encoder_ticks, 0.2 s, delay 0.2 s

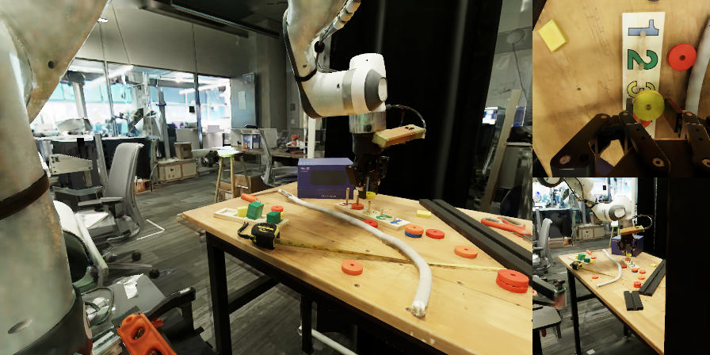R joints -7 37 15 -95 -14 137 -64, 711 73 71, 11 -1 -99, -97 21 -11, 36. Camera 53 -282 267, 63 75 -21, 76 -64 -2
1969,2464,2221,966,1884,3611,1325,36

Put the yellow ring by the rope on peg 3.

1959,2494,2231,999,1898,3596,1297,22
